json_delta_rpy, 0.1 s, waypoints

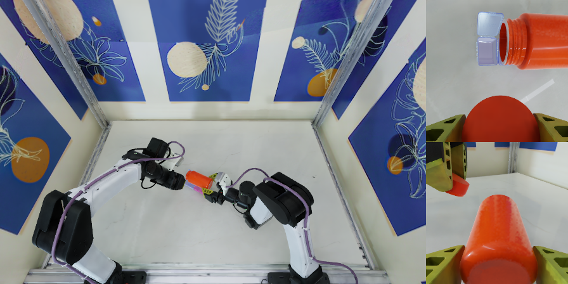R 337 4 82, 48 87 -8, 88 -48 3, 52. L 329 129 108, 20 -36 -91, -45 -86 24, 50. Camera -73 -30 860, 63 1 -78, 0 -100 -1

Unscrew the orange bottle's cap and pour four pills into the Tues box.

{"right": {"position": {"x": -0.5, "y": -0.6, "z": 2.2}, "rotation": {"roll": 0.5, "pitch": 0.3, "yaw": 0.6}, "grip": 0.45}, "left": {"position": {"x": 5.0, "y": 9.0, "z": -5.5}, "rotation": {"roll": 2.0, "pitch": -0.9, "yaw": 1.6}, "grip": 0.43}}
